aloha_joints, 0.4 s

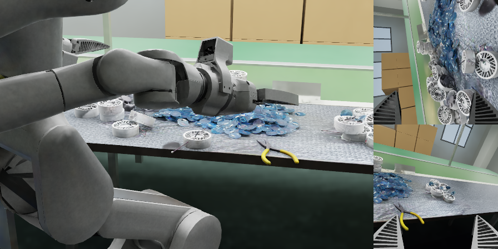R joints -153 18 3 -167 -28 -19 27, 371 -255 202, 94 1 -35, 11 -95 29, 119. L joints 154 -17 -15 -164 82 -20 -26, 356 269 190, 92 2 -39, -39 3 -92, 119. Camera -469 -793 515, 70 63 -34, 67 -74 0
[2.681, -0.291, -0.265, -2.860, 1.434, -0.356, -0.456, 0.99, -2.676, 0.311, 0.048, -2.916, -0.497, -0.333, 0.472, 0.99]

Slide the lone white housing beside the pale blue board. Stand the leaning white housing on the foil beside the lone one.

[2.488, -0.060, -0.453, -2.856, 1.217, -0.376, -0.772, 0.80, -2.543, 0.151, 0.085, -2.936, -0.591, -0.489, 0.598, 0.80]
